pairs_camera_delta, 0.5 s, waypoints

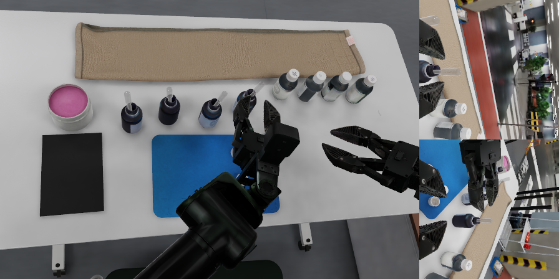R 250 2 784, -79 -36 49, 59 -67 45, 36. L 104 -82 828, 9 -76 64, 94 28 19, 35. Camera 855, 18 -37 -91

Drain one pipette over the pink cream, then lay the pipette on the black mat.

R: position x=+3 y=+6 z=+1 rotation rx=+2.3 ry=+1.4 rz=-2.3 grip=+1 | L: position x=-1 y=+0 z=+0 grip=+1
